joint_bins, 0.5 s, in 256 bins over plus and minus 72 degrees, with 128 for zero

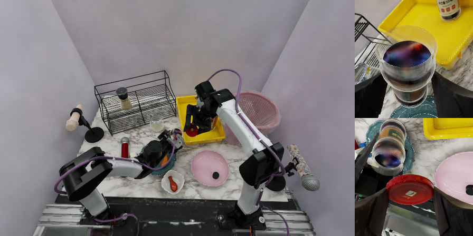R joints 26 106 112 -73 -13 30, 329 -82 227, 23 37 -90, 2 -93 -37, 66. L joints -49 98 36 55 -16 25, 348 4 138, 84 -54 -10, -52 -72 -46, 65. Camera -104 -24 846, 63 1 -78, 2 -100 0

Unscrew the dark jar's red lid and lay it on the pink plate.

121 113 94 139 135 146 72 132 148 154 130 139 111 70
